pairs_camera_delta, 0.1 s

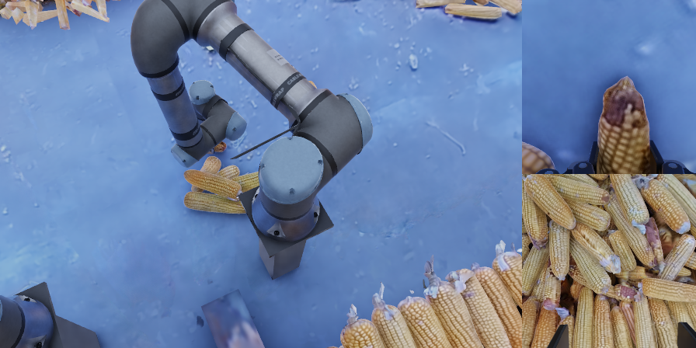R -385 463 403, 20 77 61, -90 39 -21, 87. L -171 -98 1604, 0 45 90, 5 -89 45, 40. Camera 1410, 0 -44 -90

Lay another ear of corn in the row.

R: grip=+1 | L: position x=+1 y=-15 z=-29 rotation rx=+0.1 ry=+0.3 rz=-0.1 grip=-40
